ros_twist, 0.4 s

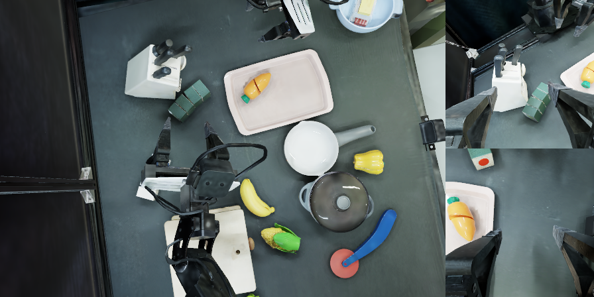R 37 -264 98, 61 7 -79, 20 -98 6, 60. L 194 -62 191, -10 -96 -26, -90 20 -38, 60. Camera 152 42 776, -2 -10 -99, -99 15 0

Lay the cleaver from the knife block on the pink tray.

right_twist: {linear: {x: -0.004, y: -0.010, z: 0.005}, angular: {x: 0.00, y: 0.00, z: 0.00}}
right_gripper: {position: 0.060}
left_twist: {linear: {x: 0.024, y: -0.032, z: -0.005}, angular: {x: 0.01, y: -0.10, z: -0.04}}
left_gripper: {position: 0.060}
